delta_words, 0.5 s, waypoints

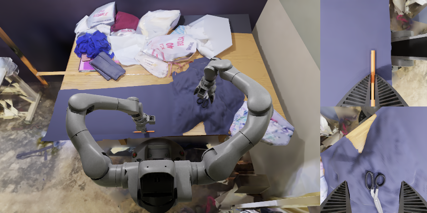R 285 1077 679, 6 99 8, -84 0 55, 118. L -117 1265 516, 8 100 0, 3 0 -100, 7. Camera 1285, -1 87 49, 100 1 0

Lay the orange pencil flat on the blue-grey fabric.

R up 1 tipaway 1 open 2 L right 0 tipaway 0 open 15
